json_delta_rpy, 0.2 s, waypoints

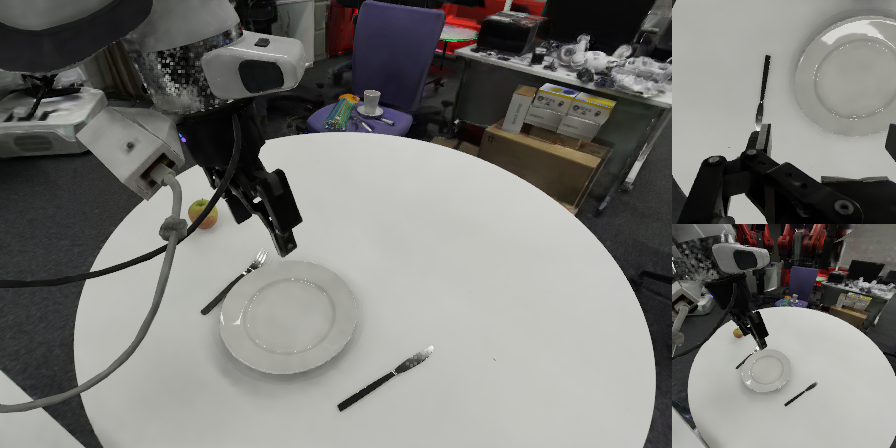R 397 -223 307, 11 -16 -98, 29 95 -13, 88. Camera 164 -444 584, 68 37 -64, 50 -87 2

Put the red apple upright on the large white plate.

{"arm": {"position": {"x": 9.4, "y": 17.0, "z": -5.4}, "rotation": {"roll": 0.2, "pitch": 0.1, "yaw": 0.0}}}
